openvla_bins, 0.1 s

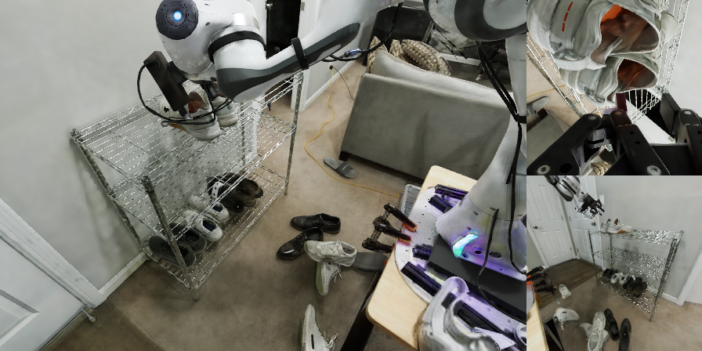R -165 -264 740, -9 -4 100, -51 -85 -8, 37. Camera 650, 1 -72 -69

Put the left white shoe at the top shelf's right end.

126 127 129 130 130 131 108
